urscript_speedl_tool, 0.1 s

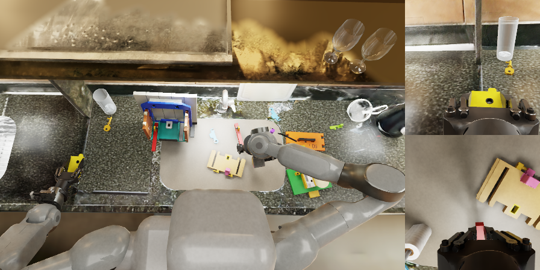R 197 1174 354, -5 97 25, -98 0 -19, 16. L -519 1144 290, 4 48 88, 100 -1 -4, 55. Camera 1217, 1 94 33, 100 -1 0

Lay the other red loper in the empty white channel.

speedl(in_tool([-0.035, 0.037, -0.125, -0.06, 0.00, 0.13]), a=5) # right
rq_move(255) # right
speedl(in_tool([0.000, 0.000, 0.000, 0.00, 0.00, 0.00]), a=5) # left
rq_move(134) # left
